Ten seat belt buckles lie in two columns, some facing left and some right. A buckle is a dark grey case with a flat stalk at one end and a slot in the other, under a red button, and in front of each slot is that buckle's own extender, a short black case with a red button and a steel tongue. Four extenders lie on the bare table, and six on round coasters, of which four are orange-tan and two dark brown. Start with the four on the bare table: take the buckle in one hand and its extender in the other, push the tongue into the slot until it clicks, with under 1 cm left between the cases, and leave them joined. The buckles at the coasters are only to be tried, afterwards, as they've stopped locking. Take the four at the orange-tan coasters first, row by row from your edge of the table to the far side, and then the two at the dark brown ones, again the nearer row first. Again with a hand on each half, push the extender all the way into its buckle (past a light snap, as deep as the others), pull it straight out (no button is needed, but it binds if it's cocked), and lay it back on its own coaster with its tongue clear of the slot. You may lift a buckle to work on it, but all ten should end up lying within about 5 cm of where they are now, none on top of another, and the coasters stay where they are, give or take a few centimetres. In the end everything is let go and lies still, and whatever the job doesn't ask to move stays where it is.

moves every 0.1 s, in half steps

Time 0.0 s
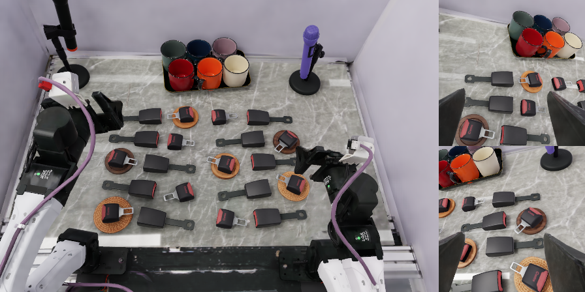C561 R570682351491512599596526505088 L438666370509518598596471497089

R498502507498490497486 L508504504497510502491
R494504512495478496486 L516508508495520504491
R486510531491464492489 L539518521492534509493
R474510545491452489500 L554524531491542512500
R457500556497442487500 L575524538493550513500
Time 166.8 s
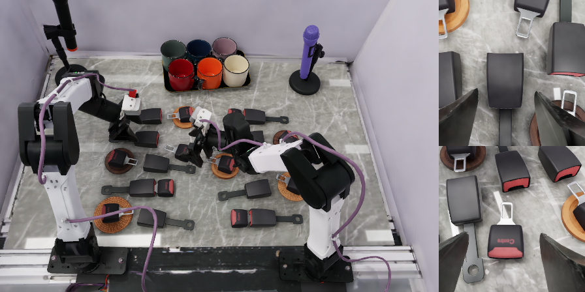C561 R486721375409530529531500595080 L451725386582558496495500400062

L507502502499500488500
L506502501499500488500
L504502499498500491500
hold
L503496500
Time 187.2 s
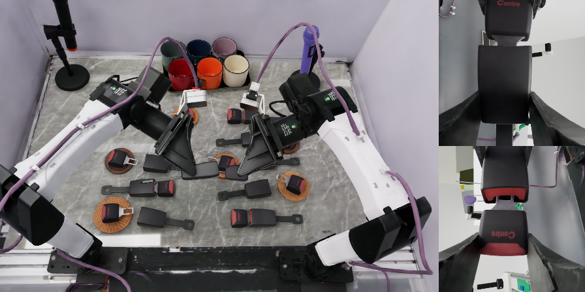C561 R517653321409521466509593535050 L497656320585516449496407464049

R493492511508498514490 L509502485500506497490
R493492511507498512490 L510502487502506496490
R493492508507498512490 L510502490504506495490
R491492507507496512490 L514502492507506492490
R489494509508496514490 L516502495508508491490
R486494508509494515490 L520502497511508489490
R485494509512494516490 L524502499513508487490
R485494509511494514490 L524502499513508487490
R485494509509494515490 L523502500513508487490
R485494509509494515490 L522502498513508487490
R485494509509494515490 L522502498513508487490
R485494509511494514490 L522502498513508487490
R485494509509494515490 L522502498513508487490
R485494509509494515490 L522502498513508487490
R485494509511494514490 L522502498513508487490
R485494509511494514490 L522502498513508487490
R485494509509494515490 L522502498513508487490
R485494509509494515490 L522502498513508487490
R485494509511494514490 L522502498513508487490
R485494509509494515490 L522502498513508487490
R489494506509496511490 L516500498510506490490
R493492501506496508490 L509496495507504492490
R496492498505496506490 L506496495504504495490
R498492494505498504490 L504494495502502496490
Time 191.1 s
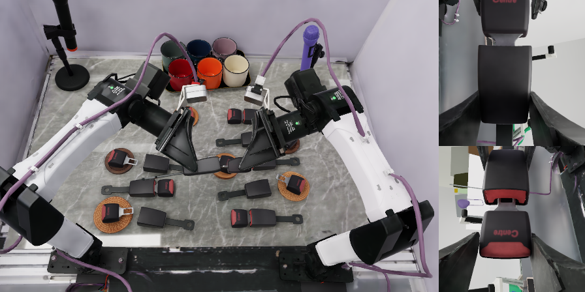C561 R518652324407521470507591542057 L497654322586516451494409460049

R502498539506506505500 L502500542506492495490
R502498542505508504500 L503500543506492495490
R502500539505508504500 L502500542506492495490
R501500534507506502500 L503500540506492495490
R501498534507506502500 L503498540505494496490
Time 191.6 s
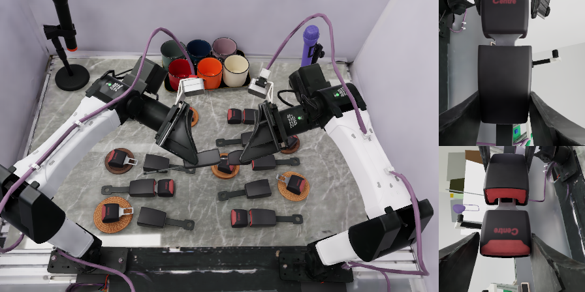C561 R518651328406520474507589545057 L498654326588515455493410456049

R501498534507506502500 L503498540505494496490
R501500534506506501500 L504500538505494496490
R501502527 L500504530503494498490
R500502523 L498504524
R501504517 L499504521
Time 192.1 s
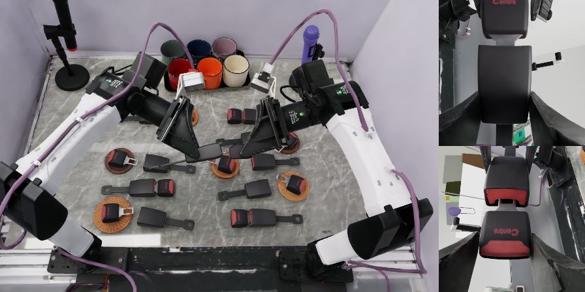C561 R518650331405520476506588547057 L498653329589515456492412454049

R499504516 L497504520
R501504514500502500460 L499504518
R501504514500502500460 L499504518
R500504513500502500460 L498504517
R500504510499502498460 L500504513
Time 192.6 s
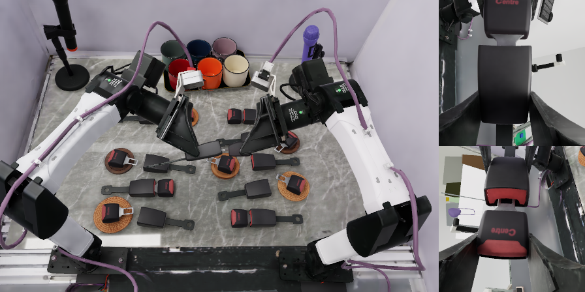C561 R518651333405519477507588547051 L498654331589515458493412454049

R501502504499500498460 L501502507
hold
hold
R501500494
R502500496
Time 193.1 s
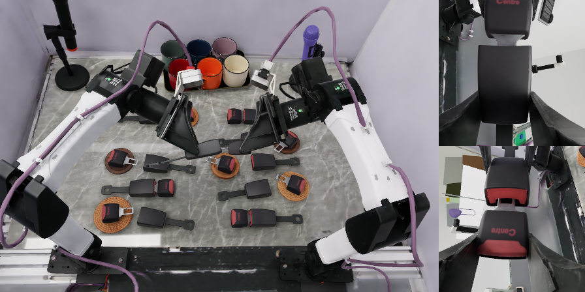C561 R518651334405520477507588547051 L498654332590515458493411454049

hold
hold
hold
hold
hold
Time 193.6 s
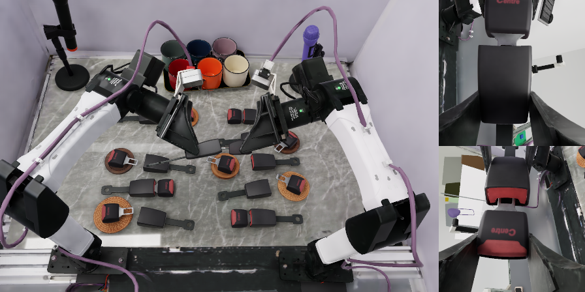C561 R519650334405520477507588548051 L498654332590515458493412454049

hold
hold
hold
R500500487497498500490 L499498486498504501490
R499498476496496501490 L498498474497506500490
R498500461493494501490 L495500458496510501490
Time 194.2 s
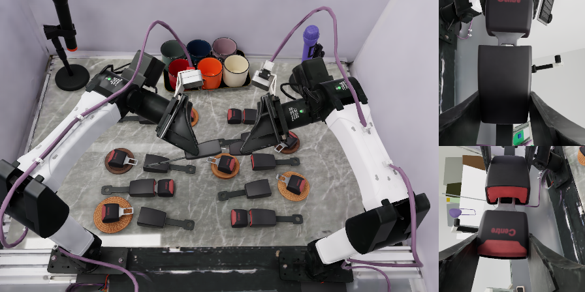C561 R519650333405520477507588546051 L498654331589515458494411455049

R496504450492492499490 L494504446494512502490
R496508440490488497490 L493508435492514503490
R495508441488486497490 L491510433492514503490
R493510455488488497490 L491512446496510501490
R494514466490490497490 L493514458497510502490
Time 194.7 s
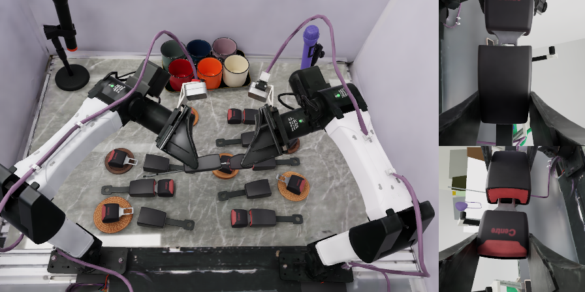C561 R519651325406520471507590542051 L498654323586515451493409459049

R494514472493492498490 L496516465497508502490
R494514482497494500490 L500514474498508501490
R491514489 L502512483502506499490
R489514496501494502490 L504512489505504496490
R486514498503494500490 L506512495506504495490
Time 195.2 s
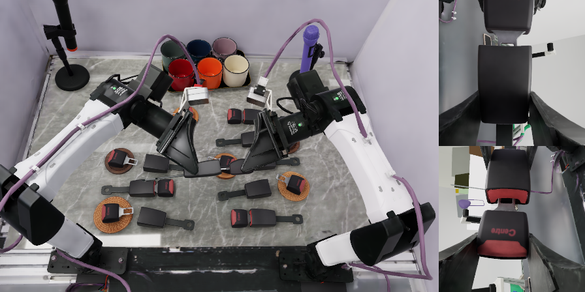C561 R519651323407520470507591541051 L498655321585515449493408461049

R484514499504492502490 L510512497509504493490
R483516501504492502490 L513510500513506490490
R481516502505490504490 L514510502514506489490
R480516503505490504490 L515510503514506489490
R478516504505490504490 L516510505516506488490
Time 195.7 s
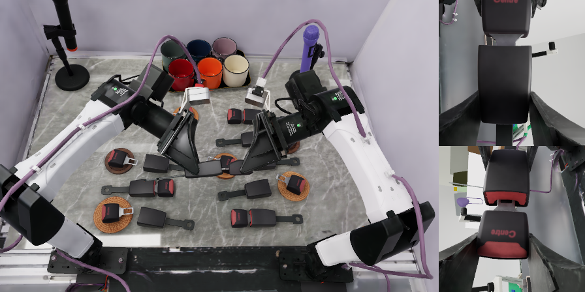C561 R518652322407521469506591541051 L498655321585515449491409459049

R476516506506490505490 L519508505517506487490
R478514507506492505490 L519508505516506488490
R479514509508492507490 L519508505516506488490
R479514509508492507490 L518510507516506488490
R479514509508492507490 L518510504514506489490
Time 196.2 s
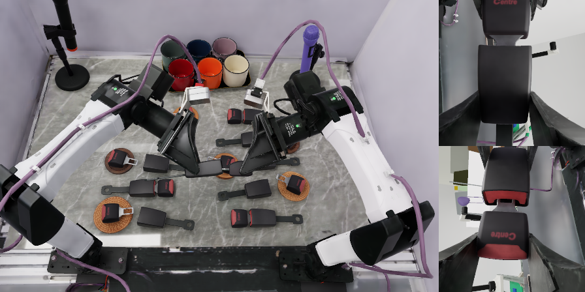C561 R518652322408522468507591541051 L498655321585515449491410458049

R479512512508492507490 L518510504514506489490
R479512512508492507490 L518510504514506489490
R479512512509492508490 L518510504514506489490
R479512512509492508490 L518510504513506490490
R479512512509492508490 L517510502513506490490
R479512512509492508490 L517510502513506490490
R479512512509492508490 L517510502513506490490
R479512512509492508490 L517510502513506490490
R479512512509492508490 L517510502513506490490
R486508508506494505490 L512508503508504494490
R492504503507496502490 L508504501502502499490
R496502501506498501490 L506504501500500500490
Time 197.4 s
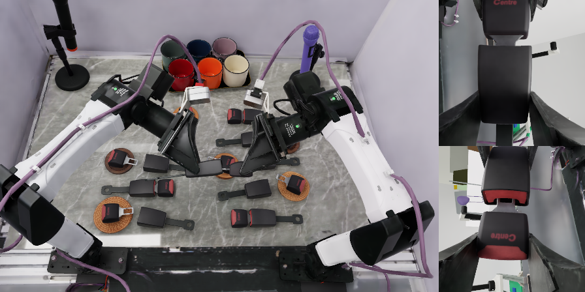C561 R518652322408522468507591541051 L499655321585515449491410458049

R497500500 L503502500497500502490
L503504500
L503504500
R496500501506498501514 L503504500
R496500501506498501506 L503504500
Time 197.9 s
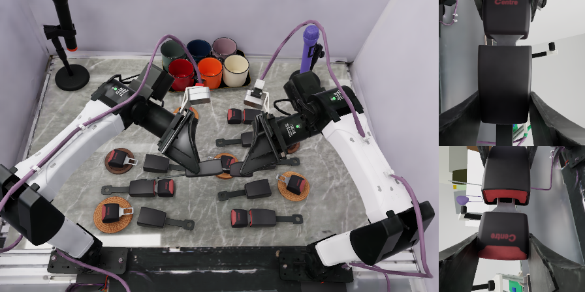C561 R518652321408522467507591542056 L499655321585515449491409459049

R496500501504498502505 L503504500
R497500502
hold
R498500504
hold
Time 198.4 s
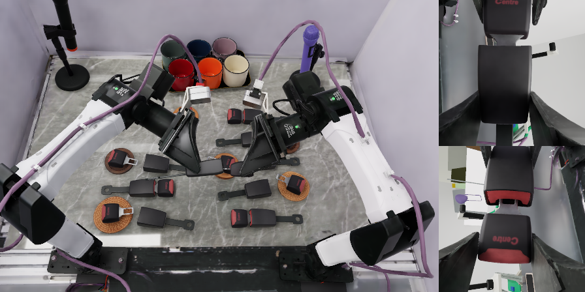C561 R518652321408522467507590542057 L499655321585515449491409459049

R501498507501502502500 L500500500500500500490
R504498512503506500500 L497500502502498499490
R506494518503508500500 L495498509502496499490
R510492523504510502500 L494498515503494498490
R509492518501510502500 L494498512502494499490
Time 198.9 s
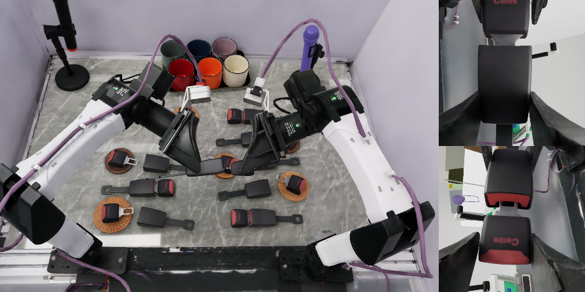C561 R518652323408522469506589545057 L499655322585515449490410457049

R510494520501510502500 L494496515503494498490
R511494517500510500500 L491496517502492499490
R512494519500510500500 L489496519502492499490
R512492519501510502500 L489496519503492498490
R512490519501510502500 L489496519503492498490
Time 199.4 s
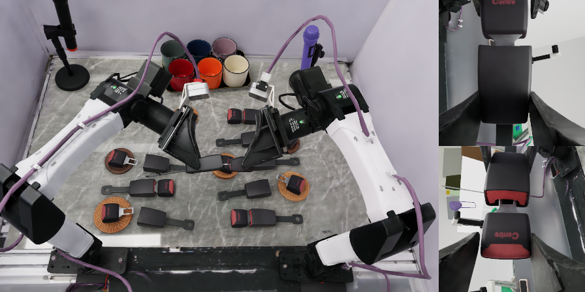C561 R519651326406522473507588546057 L499655324586515451490411456049

R509492515500508500500 L492496516503494498490
R507494509498506501500 L491496512502494499490
R505496506 L492496509
R505498504 L493496508
R505498504497504500460 L493496508
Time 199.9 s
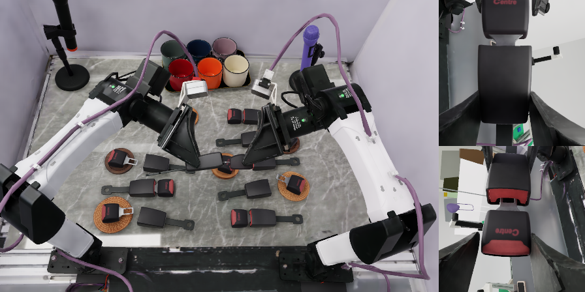C561 R520650327406522475508587548053 L499655325587515452490411455049

R505498504494504499460 L493496508
R504498502496504498460 L494496505
R503498500496502498460 L494496502
R500498497497500500460 L496498501
R502500496 L496498498
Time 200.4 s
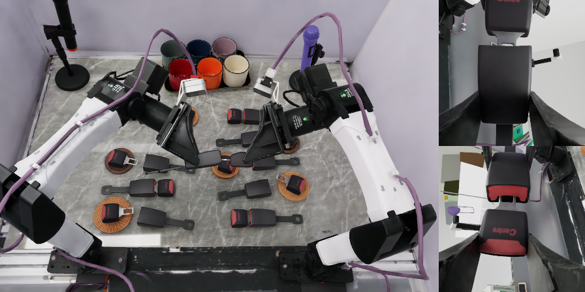C561 R520650328405522476509588547051 L498654326587515454491411456049

R500500497 L496498498
L498498497
L498498497
hold
hold
hold
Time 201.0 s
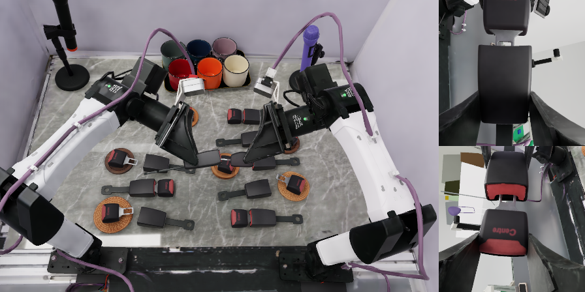C561 R520650328405522476508588547051 L498654326588514454491411455049

hold
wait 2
R493514511510498500490 L499518508507500499490
R485526519520494503490 L496532518514498499490
R478550537531490501490 L487558533524496499490
R474574551538488501490 L483580543531492501490
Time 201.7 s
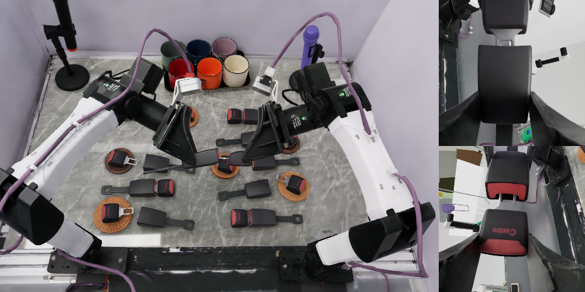C561 R519652330405522476506585553051 L496656327589515456489415448049

R475578550536490497490 L485584542528494504490
R476586554538492496490 L485592549529494508490
R477584558542492498490 L486590557533496507490
R477580558542492498490 L486588557532496508490
R476584564540492499490 L482592562533496510490
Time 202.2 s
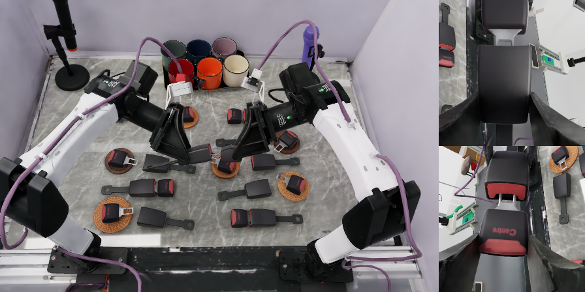C561 R515664339407526475503573568051 L493668336590524464493426433049

R475586565540494499490 L481592563533498510490
R475582565540494499490 L481588563533498510490
R471584568540494499490 L477590566533500510490
R468584570538494501490 L473590566533500510490
R467582568537494502490 L473586566531500511490
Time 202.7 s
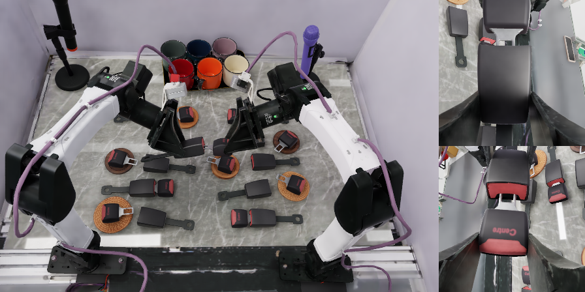C561 R511677350407530478499559581051 L489681348590534472497440420049

R465582570537496502490 L470588566531500511490
R463582569537496502490 L469586567531502511490
R463578567537498502490 L469584564530502510490
R460580569537498502490 L467584566530502510490
R458580570538498503490 L465584565531504511490
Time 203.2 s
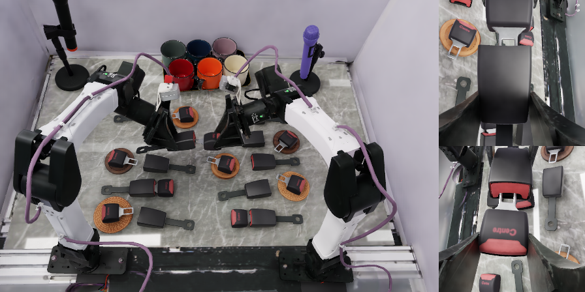C561 R506689361407531480496544590051 L483694359589542480501455411049

R457576569537500502490 L465578563531504511490
R454578568537500502490 L462582562531506511490
R451578568538502503490 L459580562531506511490
R452574565538502503490 L460578559531506511490
R448576563538504503490 L457578559530508512490
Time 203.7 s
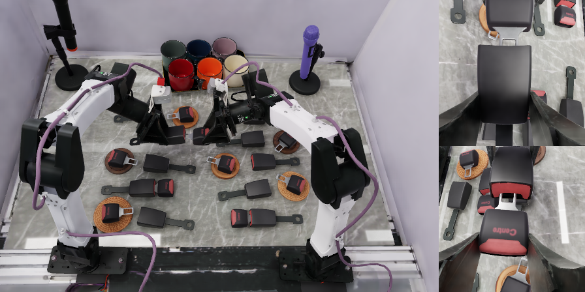C561 R498701372407532485494528596051 L475706371586549487503471404049

R446576562538506503490 L454578558533508513490
R447574559536506505490 L455576553530508512490
R443574557536508505490 L452578552531510514490
R442574555535512506490 L452578550531512514490
R442574550532512506490 L453576544528512514490
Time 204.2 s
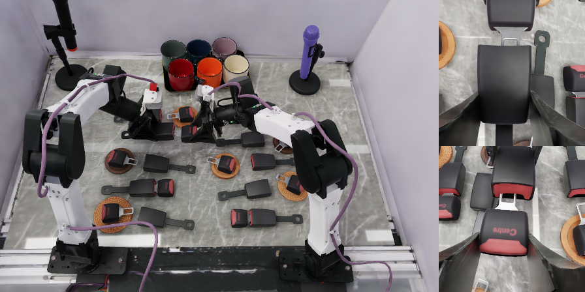C561 R489714381406532492494509599051 L466717381582556494502488401049

R449566542528514504490 L460570536524512512490
R455556537524514504490 L465560530523512510490
R470550526518512504490 L481558517516510508490
R481552517512510503490 L491560507509508505490
R490550510507508502490 L499560498502508503490
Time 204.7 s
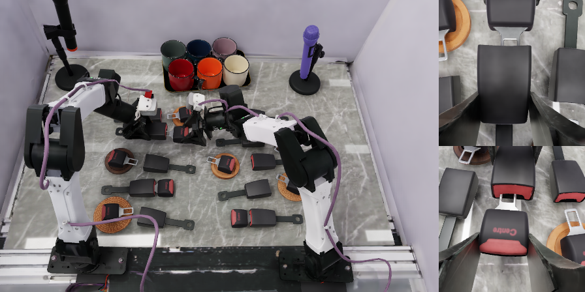C561 R483724385405531498497499600051 L460726386580560498499499400049

R493546508504506502490 L502556496500506503490
R495546506504506502490 L502556493
R494544505504506502490 L502554493
R495536504504506502490 L504546492
R495534504503506500490 L503544490
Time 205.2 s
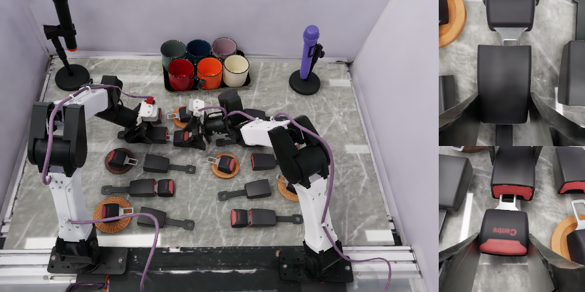C561 R483730385405531498497498600051 L460733387579561498498500400049

R495530504503506500490 L503540490
R495524504503506500490 L503534490
R496522501503506500490 L501532489496504501490
R496520501503506500490 L503528488496504501490
R496516501503506500490 L503526488496504501490
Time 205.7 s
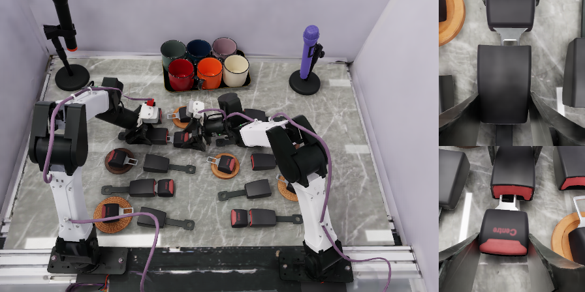C561 R483732386405531499498498600051 L460735387580561499498501400049

R496516501 L502526486494504502490
R496514501 L502524486494504502490
R497514500 L502524486494504502490
R496514501 L502522486494502502490
R496512501 L502520486494502502490
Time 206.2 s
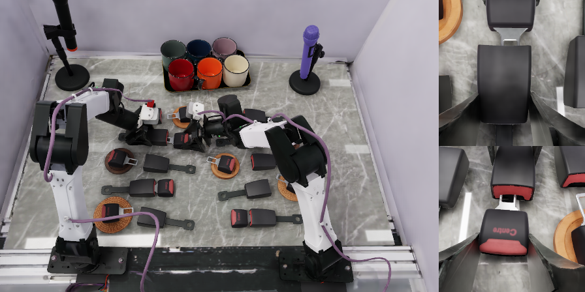C561 R483734385405531500499498600051 L460737387579561498497501400049

R497506502 L501514489
R496498505 L502506493
R499496506504502502525 L504502495498502501526
R501496504504500502525 L502502496497502500526
R500496503503500500523 L500502497497500500525
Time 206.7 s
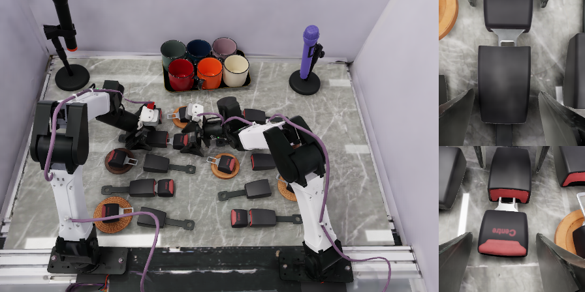C561 R482735386405531501500497600073 L460738386579561498496501400072

L499502496
L502502496
L502502496
L500502497
R504492499498500497500 L498494497497500492495
R507488499497504492500 L498486497498500484495
R510488500494506489500 L497482500498500474500
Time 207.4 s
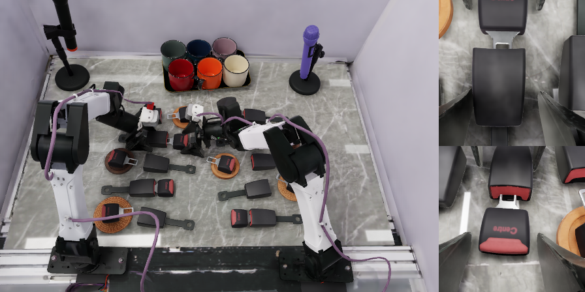C561 R483736385406533501501499600074 L461737385581558496496498400070

R512484503496508488500 L492478503500500467500
R506476505498506491500 L493482508502500473500
R504470505502504496500 L496482511505500484500
R501470507 L503480513508502491500
R499470506 L503480513508502494500
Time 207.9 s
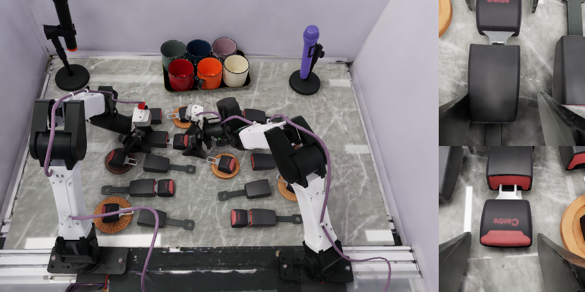C561 R484737385407537503504502600074 L460737384587549495496496400070

R499470506 L501482514506500495500
R499470506 L501482514508500497500
R498470507 L500486513506500498500
R495472506507500502500 L499490508
R495478506507498502500 L498494507
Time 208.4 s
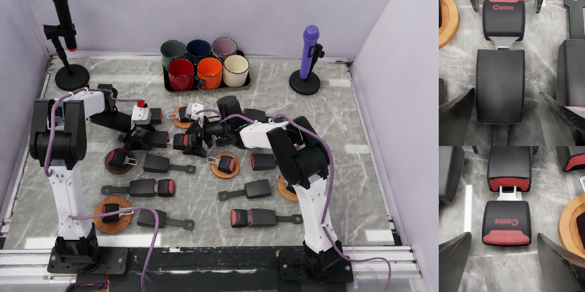C561 R484735385408538504505502600074 L460735385588547495495499400070

R495486506 L497496502
R495492504
hold
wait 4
R500512500 L497510502
R500524500 L496520505
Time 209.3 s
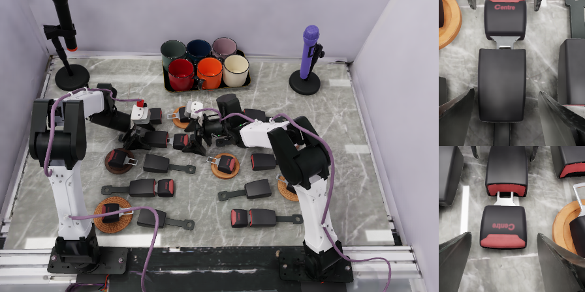C561 R484733386407537504504500600074 L460735386588547496495500400070

R500526500 L496520505
R500526500 L498522504
R502528499 L501522504
R500528497 L501520504
R500530497 L501518504
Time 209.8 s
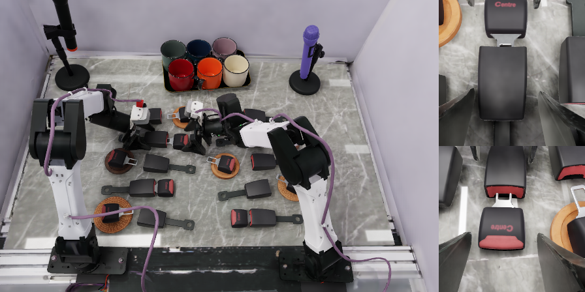C561 R484733386407537504504498600074 L459736386588547496496500400070

R502530496 L501518504
R502530496 L501518504
R502530496 L500516503
R504526495 L500510503
R502514496
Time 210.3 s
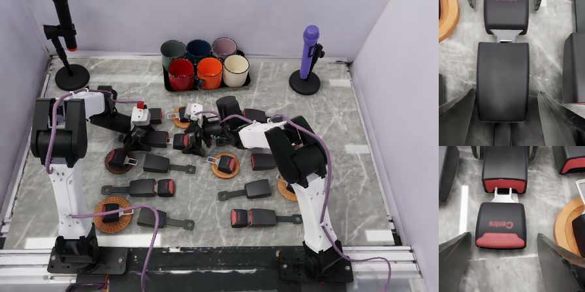C561 R484736386407537504504499600074 L459738386588547496496499400070

R502504496497500500460 L500498503500502500460
R500500497498500501460 L500498500500502500460
R502500496498500501460 L500500500500502500460
R502500496498500501460 L501500494498500501460
R500500497498500501460 L501500494497500500460
